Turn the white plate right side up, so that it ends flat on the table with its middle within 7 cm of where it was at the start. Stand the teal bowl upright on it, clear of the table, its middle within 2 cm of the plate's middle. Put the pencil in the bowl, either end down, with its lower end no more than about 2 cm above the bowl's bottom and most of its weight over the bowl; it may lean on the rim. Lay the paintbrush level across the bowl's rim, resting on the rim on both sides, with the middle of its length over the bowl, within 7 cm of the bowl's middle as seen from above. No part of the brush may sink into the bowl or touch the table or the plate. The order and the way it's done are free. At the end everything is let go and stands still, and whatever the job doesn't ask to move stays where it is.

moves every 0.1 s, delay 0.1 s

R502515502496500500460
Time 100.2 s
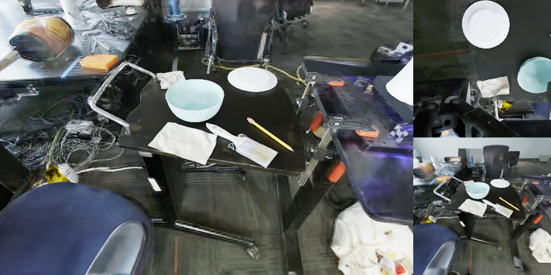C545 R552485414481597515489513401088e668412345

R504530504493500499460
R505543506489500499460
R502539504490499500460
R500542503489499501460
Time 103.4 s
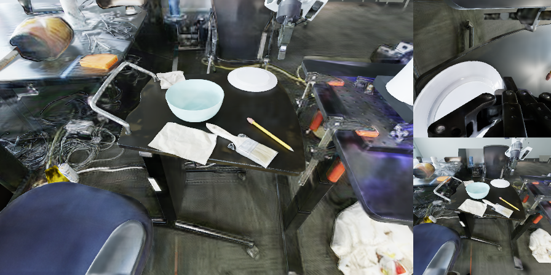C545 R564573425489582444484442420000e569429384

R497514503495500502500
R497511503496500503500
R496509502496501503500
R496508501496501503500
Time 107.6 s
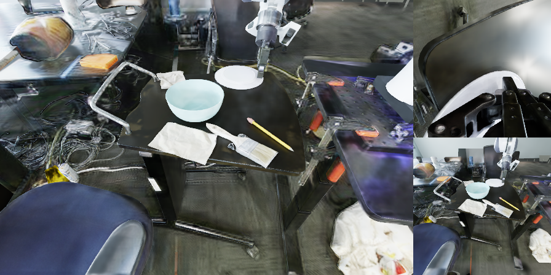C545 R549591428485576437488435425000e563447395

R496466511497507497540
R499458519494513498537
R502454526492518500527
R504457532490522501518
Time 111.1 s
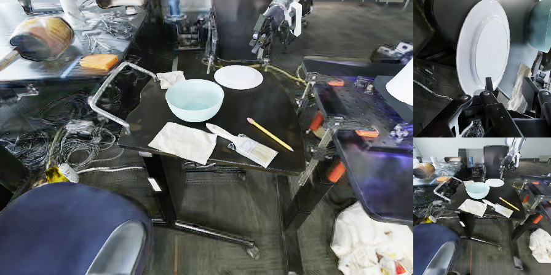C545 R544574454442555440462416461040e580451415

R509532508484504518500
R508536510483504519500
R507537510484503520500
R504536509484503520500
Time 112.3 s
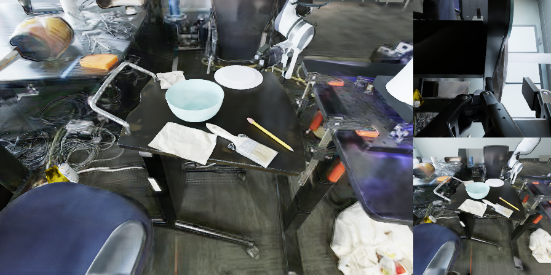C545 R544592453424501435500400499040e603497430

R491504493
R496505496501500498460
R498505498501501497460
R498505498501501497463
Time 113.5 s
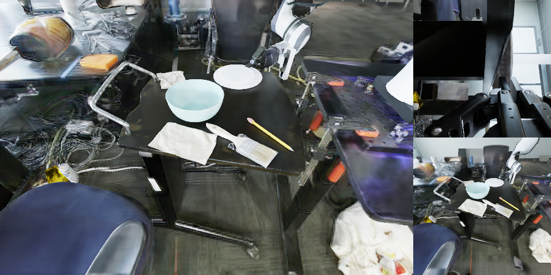C545 R540592451425501434499400500008e601495430

R502504500
R502490499
R502475498
R504458490
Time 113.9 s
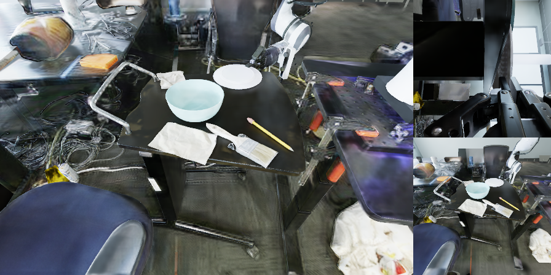C545 R540592451425502434498400499008e601493430

R506443483
R509432472
R512427464501500502494
R510443469501500502495
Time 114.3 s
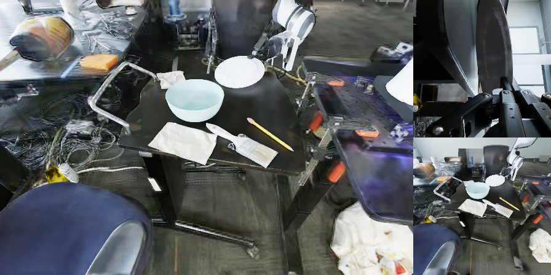C545 R541580448425503434496400500005e599480430

R507459478501501503495
R504474487501501503495
R504484493500501504495
R503488497500500504495
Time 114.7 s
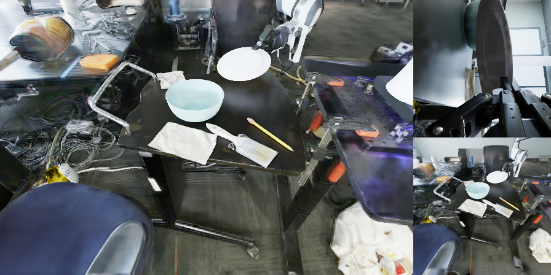C545 R543570442425505434495400499005e596466428

R503489500500500504495
R502489503500500504496
R500489503499500503496
R499491503
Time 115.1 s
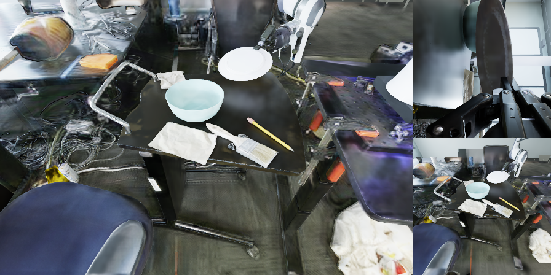C545 R544569441425504434496400498004e596465428

R498495502
R498498501
R498500501
R498501502
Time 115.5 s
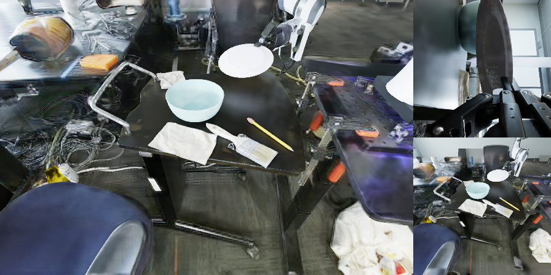C545 R544567441425503433498400499004e596464428

R499502502
R500502501
R500502501
R500502500
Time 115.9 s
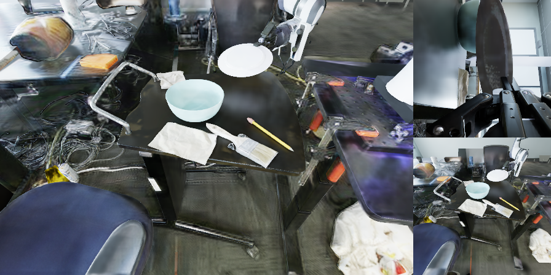C545 R543567441425502434498400499004e596464428

hold
R500502500
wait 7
R500500501486500488496
R500500501472500475496
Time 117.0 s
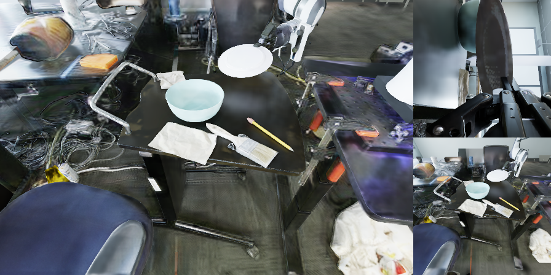C545 R543568441425502434497400501004e596464428

R500500501458501463496
R500501501450501455496
R499501500446500452496
R499502499460500464496
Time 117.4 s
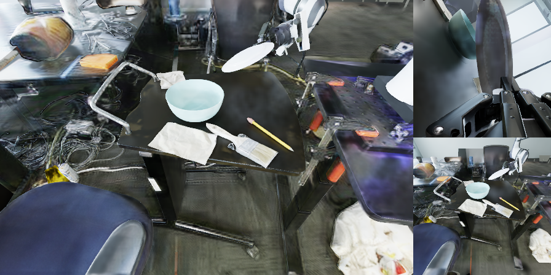C545 R544567442425502434463416540004e594465427

R499502499458500463496
R500502499453501458496
R501502500448501454496
R501502500460500465496e499502500
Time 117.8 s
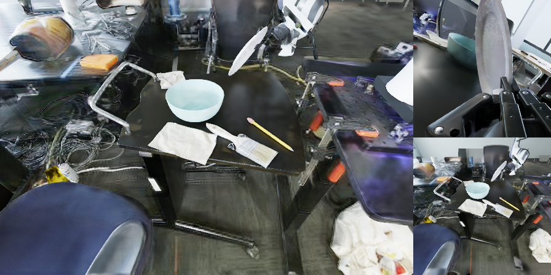C545 R543567442425502434438463569004e592465427

R501502500458500463496e500502500
R501502500453501458496
R501502499448501454496
R501501499460500464496
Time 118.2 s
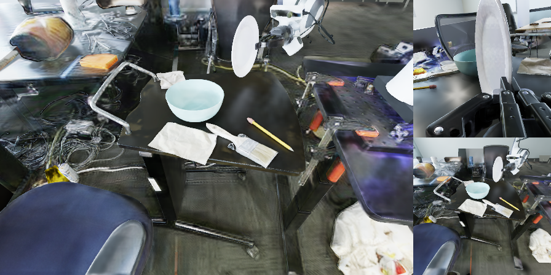C545 R543567442425502434436523573004e591465426

R500502499458500463496
R500502499453500458496
R500502499448501454496
R500503499460500464496
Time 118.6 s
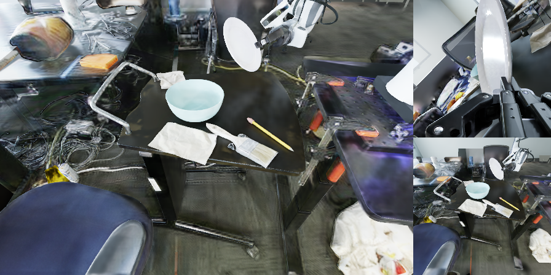C545 R543567442425501433457575550004e590466426

R500503499461500465496
R501503499458500463496
R501507498473495468496e495501498
R502511496490488475496e490499495
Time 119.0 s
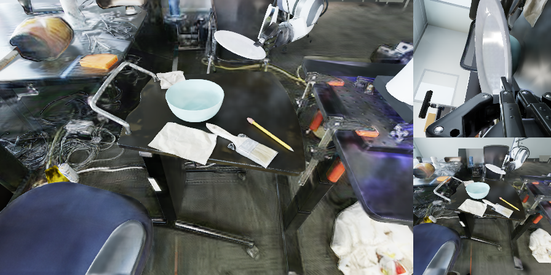C545 R543567441426501433490599512004e588466425

R503515494503482481496
R504519492510478482496
R504521492514476483496
R505521492515475484496
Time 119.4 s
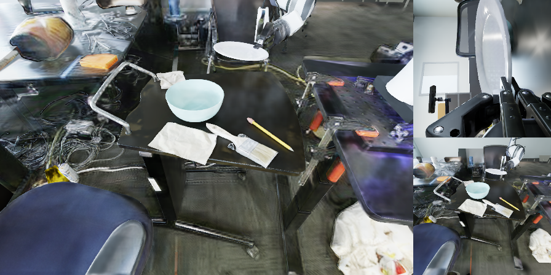C545 R544570440437512423507599510004e585466423

R506521493515476485496
R508520495516476485496
R509521497515478486496
R509521498514480488496
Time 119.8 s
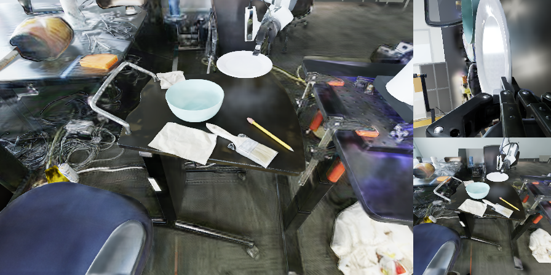C545 R544575437459530413516595525004e577466418

R508517500510486491496
R508516502507492494496
R509516504504496496496
R510517505503497497496
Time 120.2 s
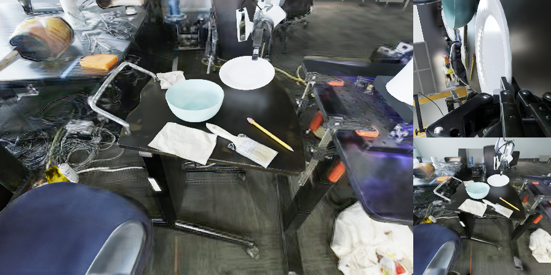C545 R543578436473539412519592535004e572466414

R510518505503497498496
R508519505503497498496
R507518505503497498496
R506516505503498499496
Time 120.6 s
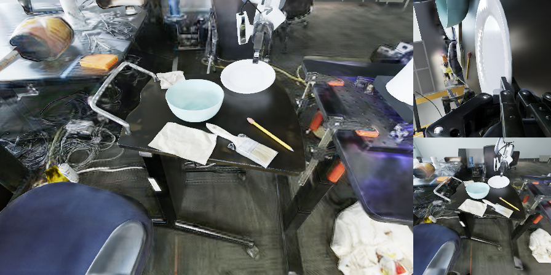C545 R545582436475540412520591536004e572468414

R505512505503498499496
R504509505502498500496
R504507505
R504506505
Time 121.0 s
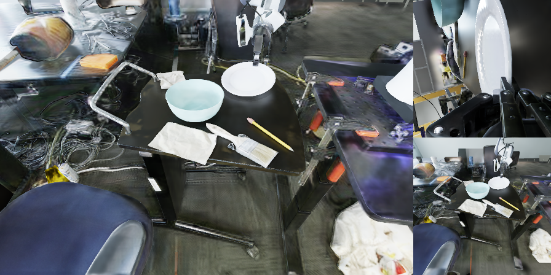C545 R545584436476540412521591536004e572470415

R504505504
R504505503
R503505503
R502503501
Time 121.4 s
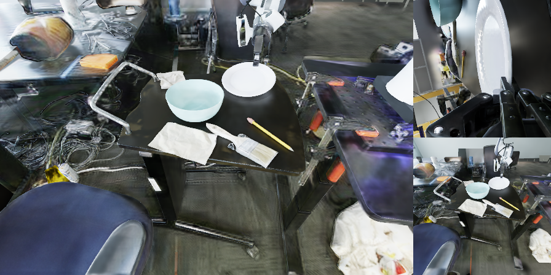C545 R546584437476541412520591537004e572470415

R501502501
hold
hold
hold
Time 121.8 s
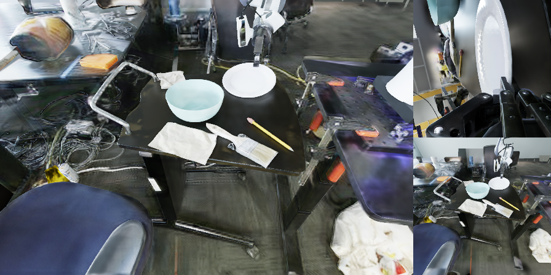C545 R546585437477542412520590538004e573470416

hold
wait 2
R500505500504500498514
R501510500507500496512
R501514501510500495511
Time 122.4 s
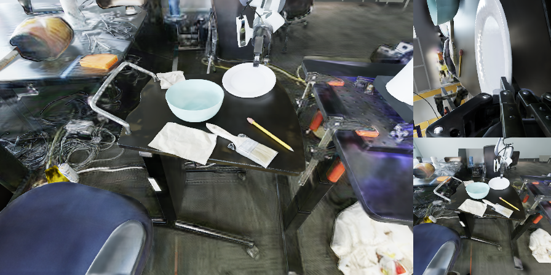C545 R546586438477543413520590539009e573470416

R502512498511500494500
R504506499508500495500
R505500501506501496500
R508497509504502497500
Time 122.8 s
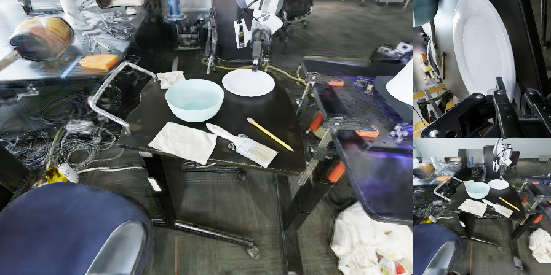C545 R546591439480551416523585547016e570470414

R513496516503502498500
R515489521503501499500
R515482522504499500500
R504466514509493502524
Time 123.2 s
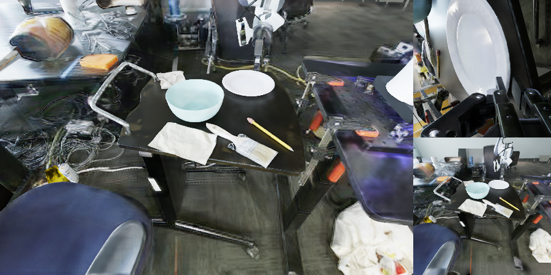C545 R549591443481555418525583550016e570468413

R493451503513487503523
R477453488514485503521
R466461473514486503511
R462472464513487503500
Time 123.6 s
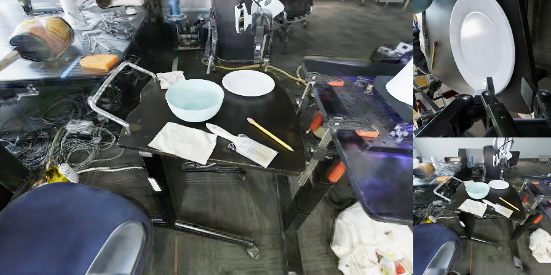C545 R546581447488563423517578561038e568461409

R475483467510491502500
R480487468510491502500
R481486471510492503500
R476484471511491504500e496463464
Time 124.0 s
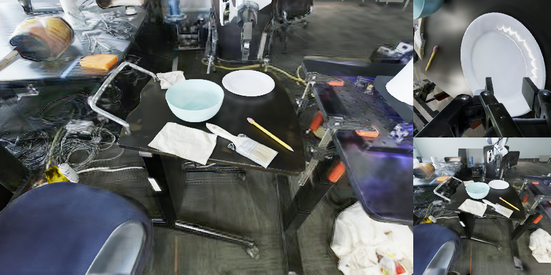C545 R534577438496571430508570571040e562451397

R481483476509493503500e499467471
R477482474509492503500
R474482472509492504500
R470483470510491504500
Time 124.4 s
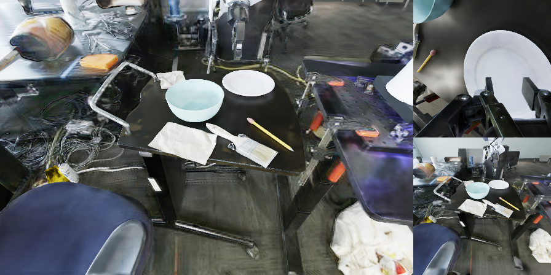C545 R526575432501578437498563578040e559445388

R477485473508493503500
R476487472508493502500
R474490472509493502500
R470491471510492502500
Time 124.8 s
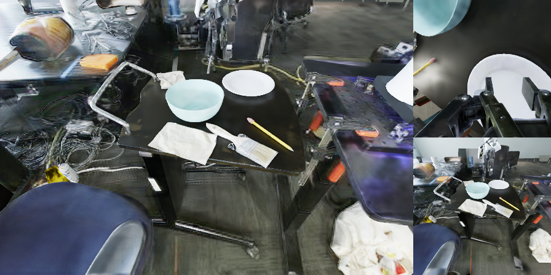C545 R516572425505584445488555583040e558440379

R477492476508494502500
R476493474509494502500
R475496475509494502500
R471497473510493502500
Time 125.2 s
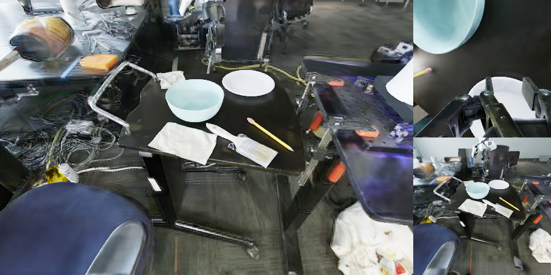C545 R506572418508589454477546586040e556438372

R477496476508495501500
R475497475509495501500
R473498476510494501500
R470498475510493502500
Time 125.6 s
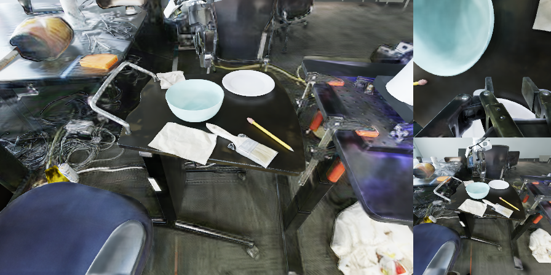C545 R497573411509593464468537587040e555438364

R474498478508495501500
R476498481508496501500
R479498486507497501500
R482500490506497500500
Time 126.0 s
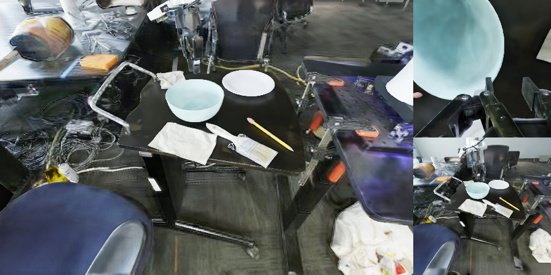C545 R488573404510596473459529587040e554438358

R484501492506498500500
R486502494505499500500
R489503495505500500500
R491504496504500499500
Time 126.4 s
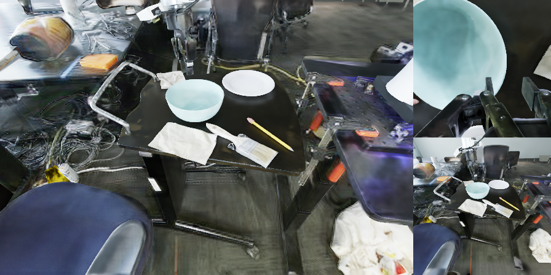C545 R483573401510597478454524586040e554439355

R492504497504500499500
R491503497504501499500
R491503497504501499500
R493503498503501499500
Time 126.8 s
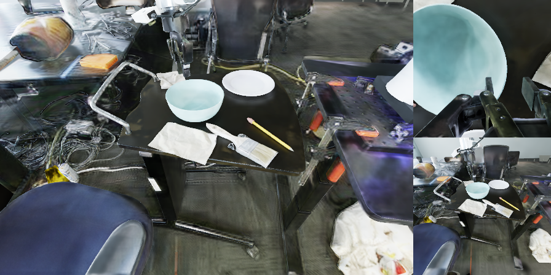C545 R481573399510598481452521585040e553439353

R496503499e499503499
R498502501
R499502502501503499500
R499501502501503500500
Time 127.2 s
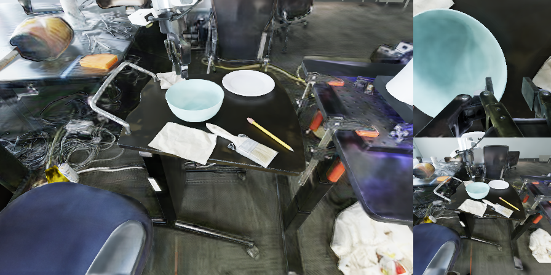C545 R480574398510598483451520585040e553440352

R499501502500503500500
hold
hold
hold
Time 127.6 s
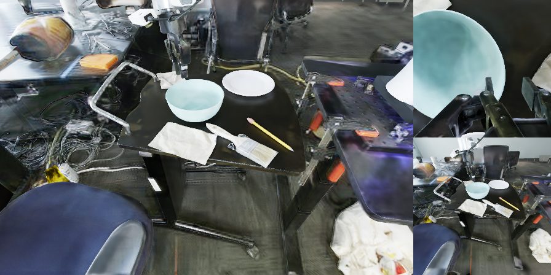C545 R480574399510598483453520586040e553440353

hold
hold
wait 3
R502509499
R503518497
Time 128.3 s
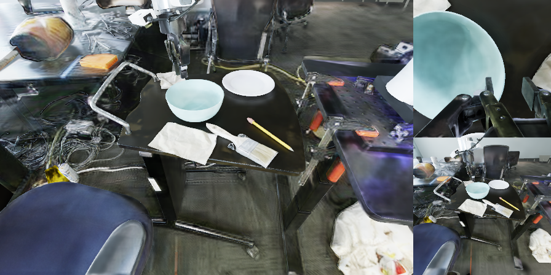C545 R480574399510598483453520586040e552440353

R503524497
R503527496
R501524497
R499519497
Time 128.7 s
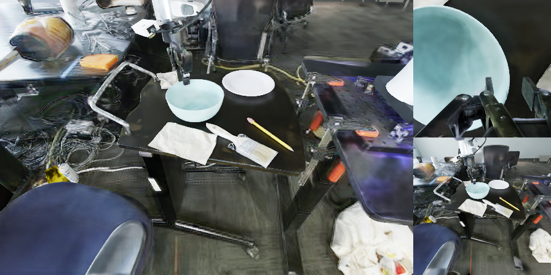C545 R481580398511598484453520586040e551443353

R497511498
R496505499
R496501499499501502460
R496499499499501502460
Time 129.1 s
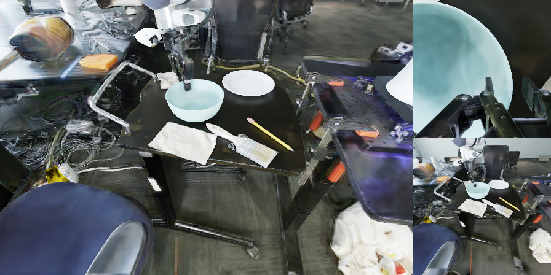C545 R482584397512598484453520586038e550445353

R497499499499500502463
R499500499499500501473
R500500500499499501484
R501500500500499500493
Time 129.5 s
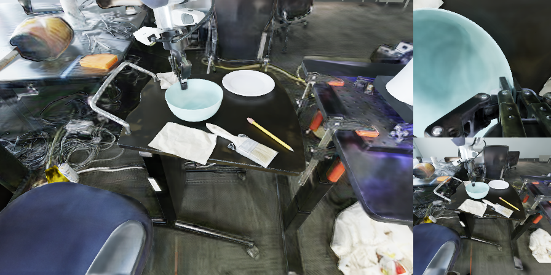C545 R480584397510598483454520587007e550445353

R502500500500499500493
R502500500500499500493
hold
hold
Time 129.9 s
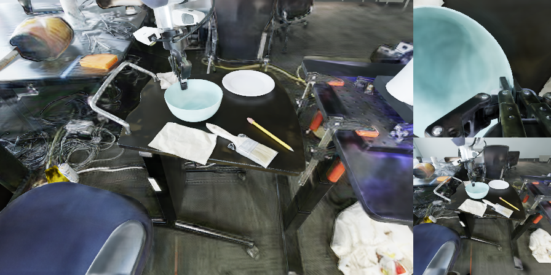C545 R480584397510598483453520586007e550445353

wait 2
R502489500
R502478500
R502467500
R502457497
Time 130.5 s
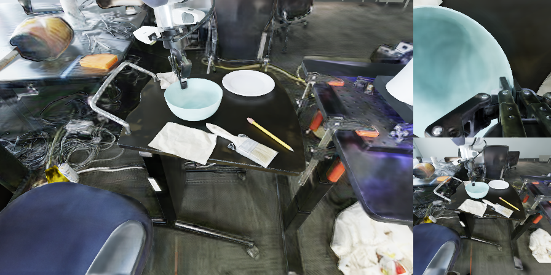C545 R480583398509598483453519586007e550445353

R504462494
R508470492
R511480492498500497493
R512487493499500496493
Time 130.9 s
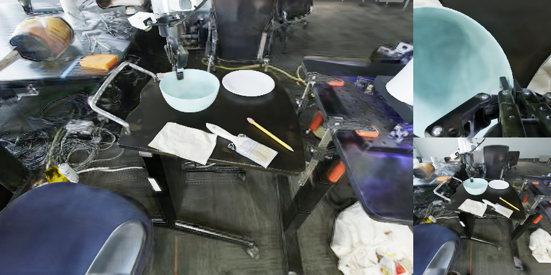C545 R478576399507598484453518586007e552441352

R511490494499500496493
R510489494499500496493
R507489495
R504490496
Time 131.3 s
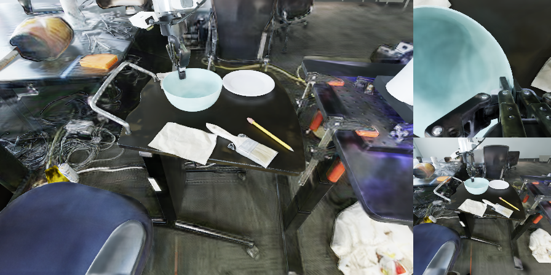C545 R480575398509598483452519586007e553440352

R502494498
R501498499
hold
R500503501
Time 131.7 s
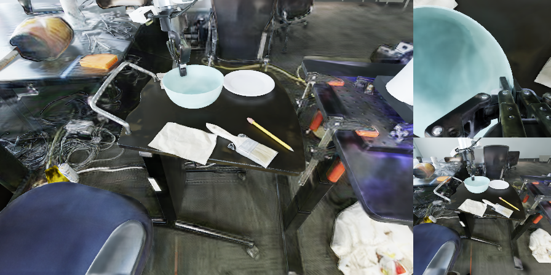C545 R481572397510598482454520586007e554438352

R499503501
R498502501
R498502501
R498502501
R498502501
R498502501
R498502501
R498502501
R498502501
R498502501
R498502501
R498502501
R498501501
R497501501
R498500501
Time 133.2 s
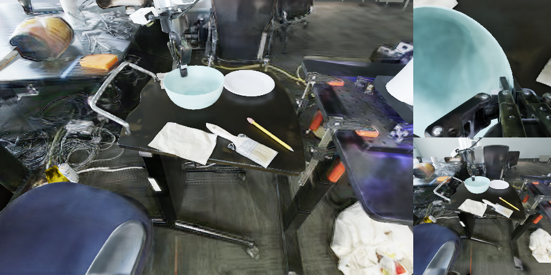C545 R481573397511598482454521586007e554438352

R498500501
hold
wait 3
R512500511500495500493
R523500520500491500493
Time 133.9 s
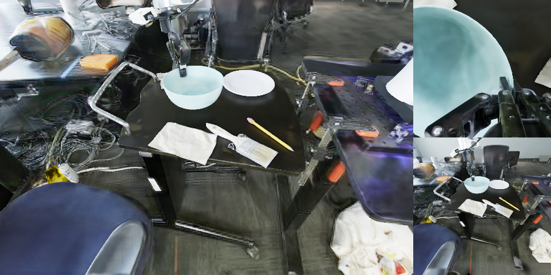C545 R481573397510598483454520586007e554438352

R529500525500488501493
R536500529500486501493
R540498529499484501493
R538495523498485501493
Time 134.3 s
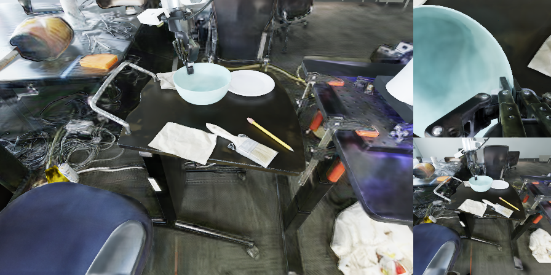C545 R487574405513598485446519582007e554438354

R539492522498485501493
R541490522498484502493
R538490519498485502493
R540490520497484502493
